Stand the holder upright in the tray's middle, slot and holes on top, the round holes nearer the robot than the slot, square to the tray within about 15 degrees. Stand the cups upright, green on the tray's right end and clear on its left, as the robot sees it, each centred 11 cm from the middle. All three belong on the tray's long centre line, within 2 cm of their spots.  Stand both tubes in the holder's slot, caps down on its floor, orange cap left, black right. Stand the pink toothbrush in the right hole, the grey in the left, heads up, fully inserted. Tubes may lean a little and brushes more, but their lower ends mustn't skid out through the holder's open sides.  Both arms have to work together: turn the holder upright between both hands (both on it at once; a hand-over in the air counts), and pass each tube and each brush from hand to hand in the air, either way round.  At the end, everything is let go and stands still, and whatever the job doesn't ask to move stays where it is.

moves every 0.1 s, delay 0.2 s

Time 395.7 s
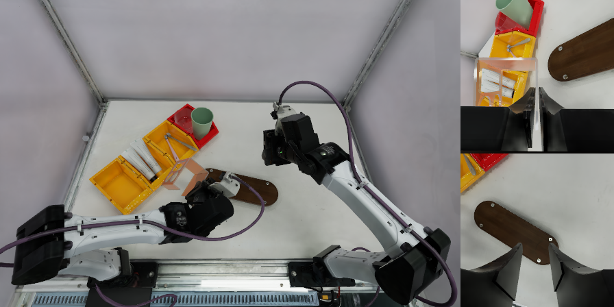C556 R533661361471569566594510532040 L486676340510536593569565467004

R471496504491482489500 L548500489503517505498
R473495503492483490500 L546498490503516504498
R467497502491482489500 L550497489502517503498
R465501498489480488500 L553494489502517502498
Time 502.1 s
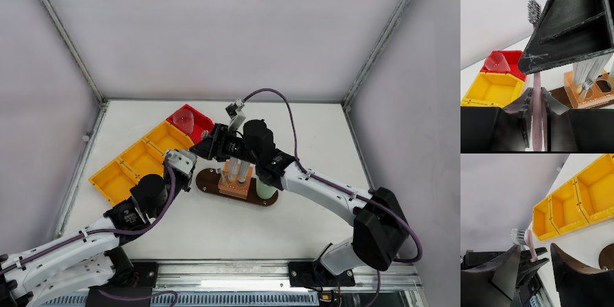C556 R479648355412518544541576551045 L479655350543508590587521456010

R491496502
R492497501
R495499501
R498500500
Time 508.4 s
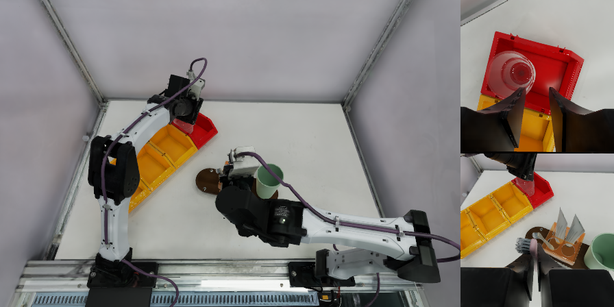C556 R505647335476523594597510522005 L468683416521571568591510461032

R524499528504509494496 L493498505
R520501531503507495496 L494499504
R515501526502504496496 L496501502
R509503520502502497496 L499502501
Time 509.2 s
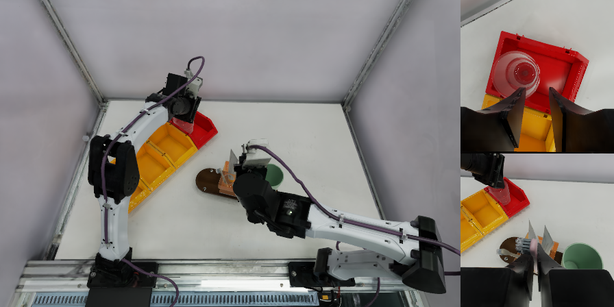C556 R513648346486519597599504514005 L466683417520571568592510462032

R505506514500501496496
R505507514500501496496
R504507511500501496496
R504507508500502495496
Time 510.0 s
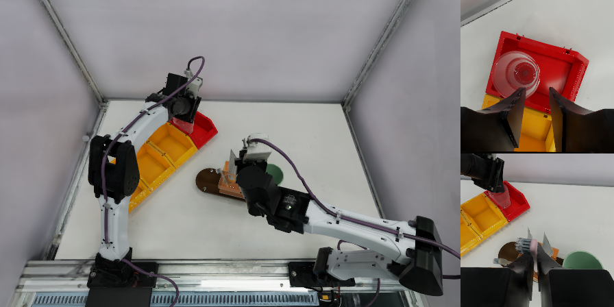C556 R514649350485518597599504514005 L466683418520571568592510462032

R505504504500502496496
R504503502500501497496
R503501501
R502501500
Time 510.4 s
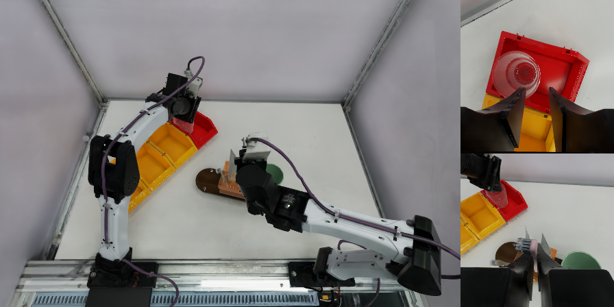C556 R514650351486519597599502514005 L466683418520571568592510463032

hold
hold
hold
R501508500 L503503507502500499500
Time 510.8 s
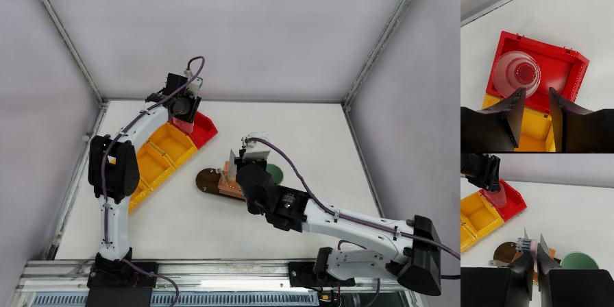C556 R515650351487519597599501513005 L466683418520571568592510463032

R501514500 L506507515504501499500
R500521500 L507518519504501498500
R499521501 L507529521504501499500
R498526502501501503496 L506533515
R497528503502501504496 L505529511
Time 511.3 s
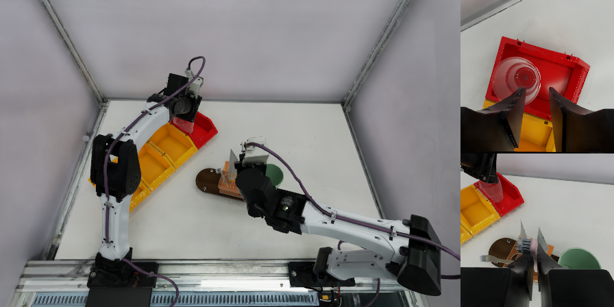C556 R516657350487521597599498513005 L467686421520569569592510463032

R496521503502501504496 L503521506
R496516504502501505496 L501519503
R496510504503501506496 L501520501
R497510504503501506496 L500523499
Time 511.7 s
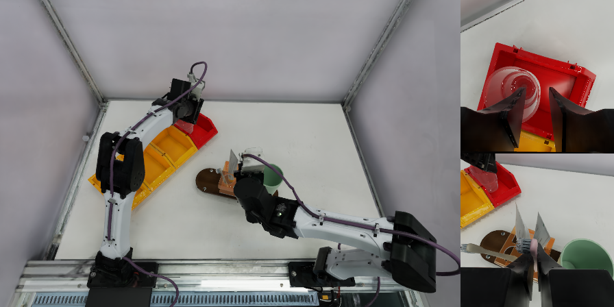C556 R516667350488522597599496513005 L468691424521567571592511463032

R497510503502501505496 L500523498
R497507503502501505496 L500521498
R497504503502500505496 L500518498
R497504503502500504496 L500515498
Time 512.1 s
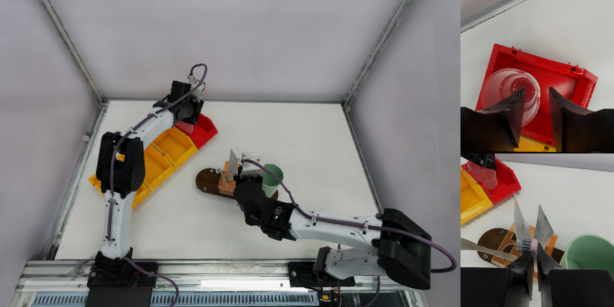C556 R516672351488521597599497513005 L468693424521567571592511463032

R497502503502500504496 L499515498
R496502502501500503496 L499515497
R497503502501500503496 L500514497
R497505502501500503496 L500510498
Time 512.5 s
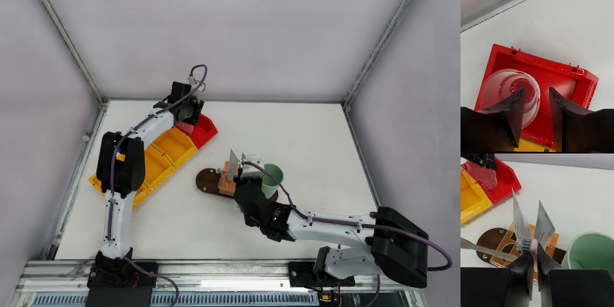C556 R516674351488521597599498513005 L468694424521567571592511463032

R498504501 L501504500
R498501501
R498498501501500503496 L501497500
R498498501 L500498500
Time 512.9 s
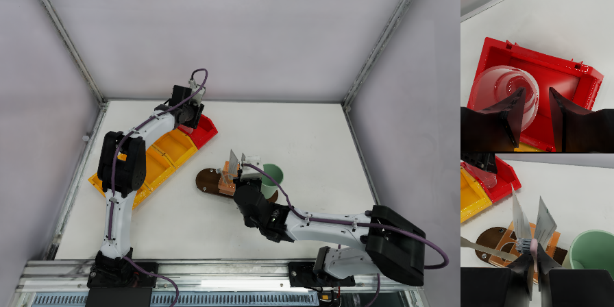C556 R515676351488520597599499513005 L468697424521568570592511463032

R498498501
R498498501
hold
hold
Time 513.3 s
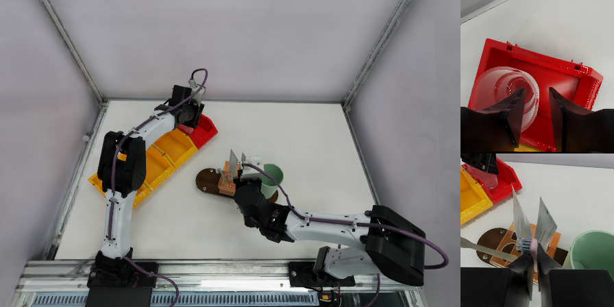C556 R515675351487519597599500513005 L468697424521568571592511463032

hold
hold
hold
R500500500500500500522 L500499500500500500468
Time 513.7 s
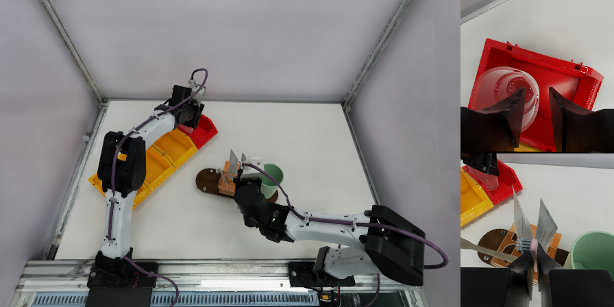C556 R515675351487519597599500513005 L468697424521568571592511463032

R499500500500500500522 L500498500500500500468
R499500500500500500519 L500498499500500500480
L499499499499499500493
L499499499499499500493
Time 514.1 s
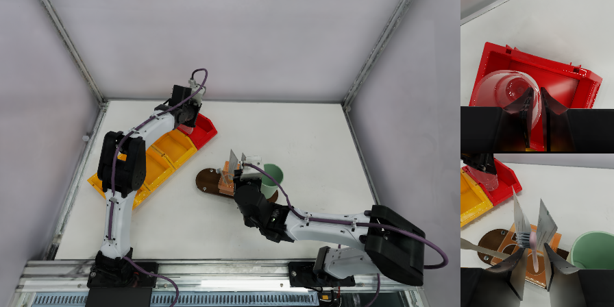C556 R515675351487519597599500513025 L468697424521567571592511462009

L499499499499499500493
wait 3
R500495494 L500488499
R501491489 L500478499
R503488483 L501463499
R505485477 L502450501
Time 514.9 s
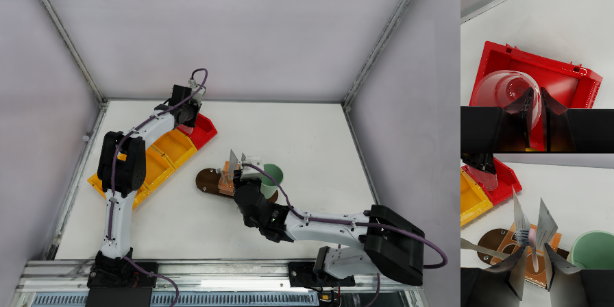C556 R515676351487520597599500513025 L468697423521569569592510462009

R506485480 L502453502503499499493
R508489479 L503448502504499499493
R509493477500503499500 L503446501504499499493
R508495480500503498500 L504449501504500498493
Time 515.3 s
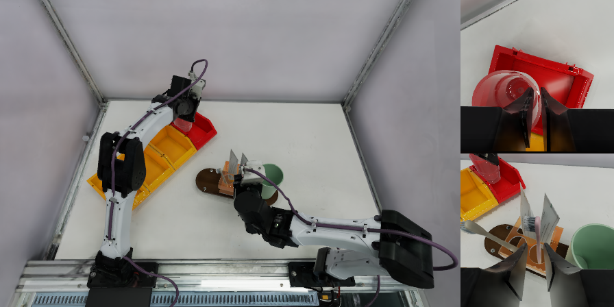C556 R515673345485519597599502515025 L468688423520571568592510462009

R510494478500503499500 L506444503505500498493
R512494477501504499500 L506447500504500498493
R511493480501504499500 L505458499
R510492481501504499500 L516470491502504499493
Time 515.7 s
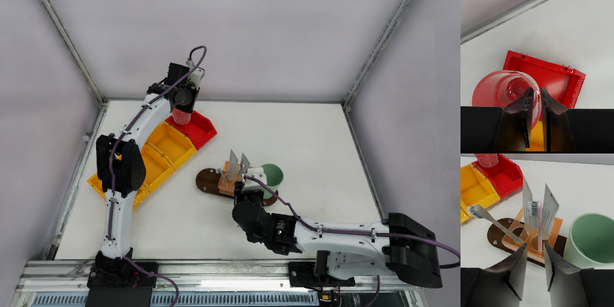C556 R515673339485520597599501515025 L468673423520569569592511462009

R512493483501504499500 L526486481499508500493
R510491486501504499500 L529492480498509500493
R508489490502503500500 L538489477501512499493
R508488497502504500500 L541486475503514498493
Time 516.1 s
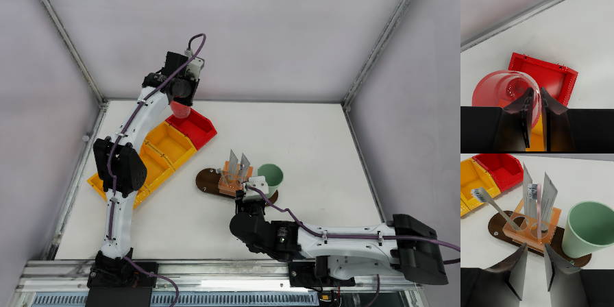C556 R516673333485521597599501516025 L471667420522570568591511460009

R507489499502503500500 L542484471505516498493
R506489499502503500500 L535478479507514497493
R505488499502503500500 L538471481510515495493
R504489499502502500500 L540469483511515494493
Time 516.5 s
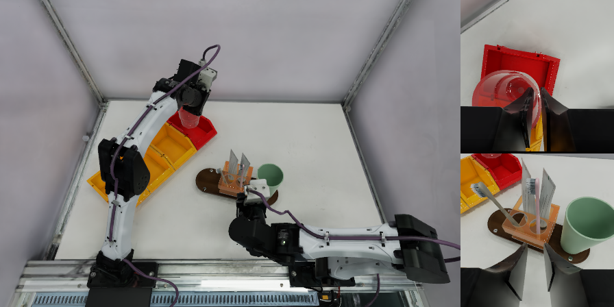C556 R517673332486521597599500514025 L480672410527576560586509449009

R503494499 L543473478510516495493
R503499500 L538475482509514495493
L540477480509517495493
R500502500 L538478478509518494493
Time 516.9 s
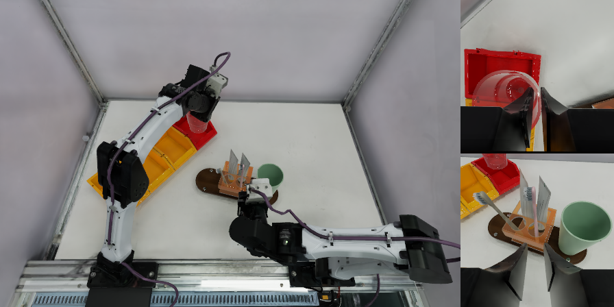C556 R518670332488519597599501512025 L490671403535574557580509440009

R500502500 L537479476508519494493
R499502500 L533480472508524494493
R499502500 L529481470509528493493
R500502500 L515486472509530493493
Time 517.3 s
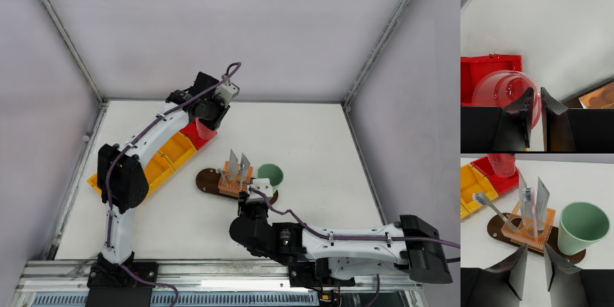C556 R518670332488519597599501512025 L497672395543575551570508429009

R500502500 L504488475509532493493
R500502500 L498489479509533492493
L493490482509533492493
R500502500 L489492482509533492493
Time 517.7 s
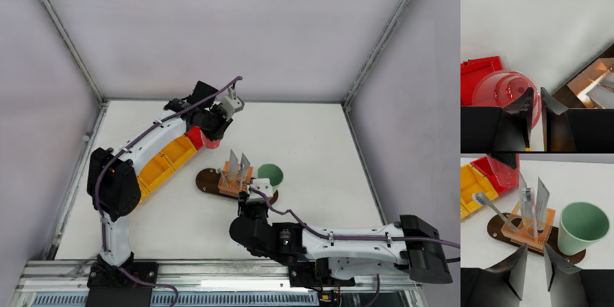C556 R518670332488519597599501512025 L498675385556575537550505413009

L490494479508535492493
R499502500 L491496474507536492493
R499502500 L490498470505536493493
L489501466504536493493
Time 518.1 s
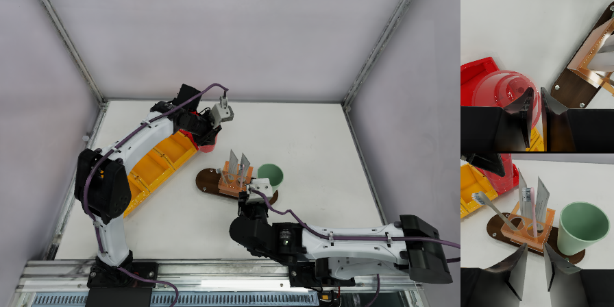C556 R518670332488519597599500512025 L491678381565572522526506404009

L489502463504536493493
L492502457503534493493
L495503452502531493493
L499501447501527493493
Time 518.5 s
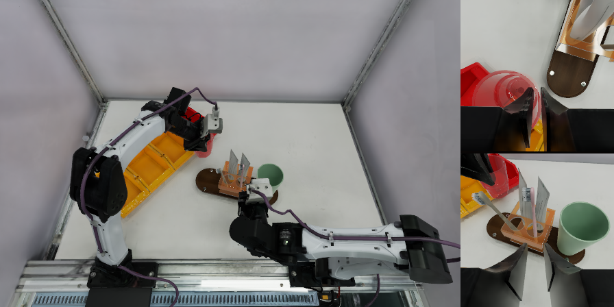C556 R518670332488519597599500512025 L485682374569572504498507400009

R500502499 L503497447501523492493
R500502499 L506492457502518491493
R500502499 L510493463502515491493
R500502499 L513496468501513492493
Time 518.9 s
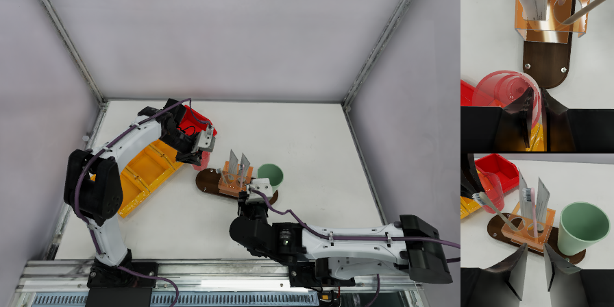C556 R518670332488519597599501512025 L481685360569572489478506403009

L512499469500511493493
L512497477500509493493
L512497483500507492493
L513497488501506492493
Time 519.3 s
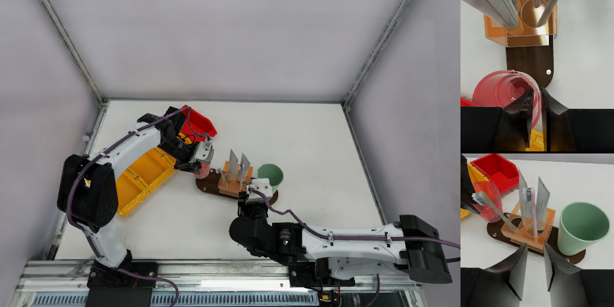C556 R518670332488519597599500512025 L482688354567572484471506405009

L513500488500505492493
L513498489500505492493
L514497491501504492493
L514497493501504492493
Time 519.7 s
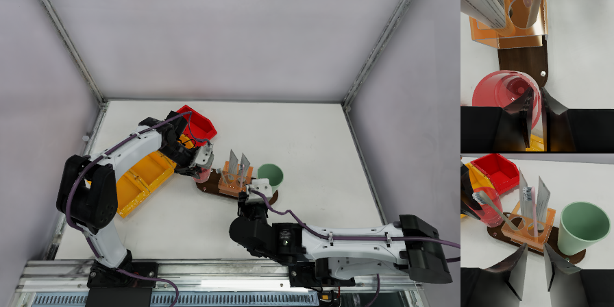C556 R518670332488519597599500512025 L482690352567572482470505405009

L514499492501504492493
L513497492500504492493
L512496492500503492493
L511496492499503493493
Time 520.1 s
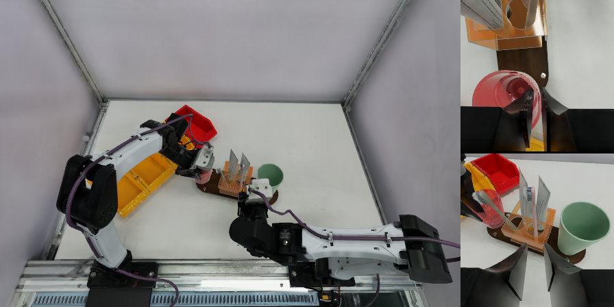C556 R518670332488519597599500512025 L483691353568571483469507405009

L511496491499503494493
L510496491499503494493
L510496491499503494493
L509496492498503495493
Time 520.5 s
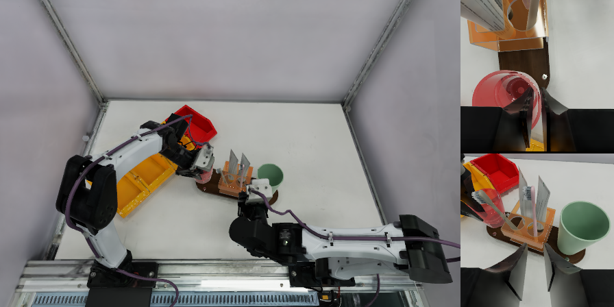C556 R518670332488519597599500512025 L483691353569571483469508405009

L507496494498502496493
L504497496499501497493
L502498498
hold
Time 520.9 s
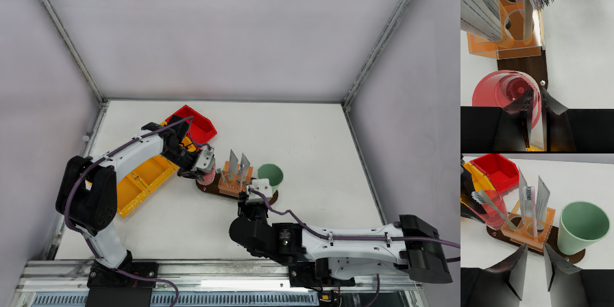C556 R518670332488519597599500512025 L485690350571567481467508406009

L500498502
L500498502
L499498502
L499498502
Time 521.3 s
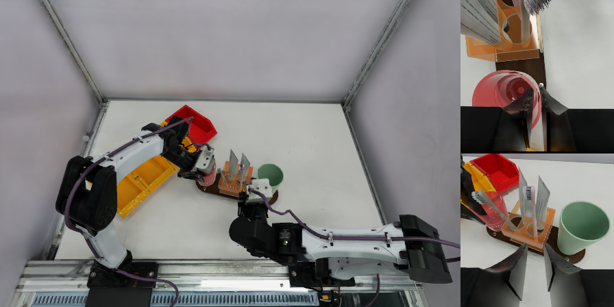C556 R518670332488519597599500512025 L486690350572567481467508406009

L500498502
L500499502
L500499502
L500499502
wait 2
L499501501
L499503501
L499503501
L499503501
L499503500500500501525
L498503499499500501525
L498503499499500501522
